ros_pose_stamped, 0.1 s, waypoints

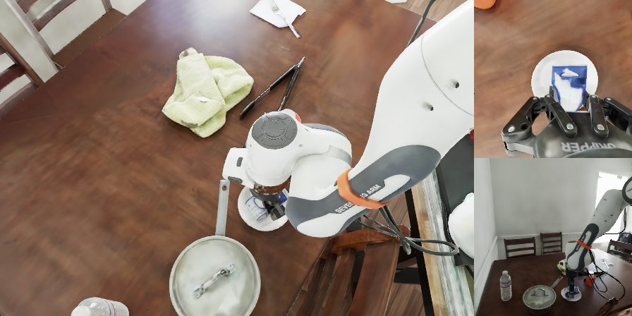R 496 -44 54, -3 -2 -100, -58 82 0, 53. Camera 539 233 825, 4 -46 -89, -100 -8 0
pose: {position: {x: 0.4959, y: -0.0439, z: 0.0544}, orientation: {x: 0.303, y: -0.953, z: 0.004, w: 0.015}}
gripper: {position: 0.0534}

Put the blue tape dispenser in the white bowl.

pose: {position: {x: 0.4997, y: -0.0416, z: 0.0364}, orientation: {x: 0.298, y: -0.955, z: -0.001, w: 0.003}}
gripper: {position: 0.0136}
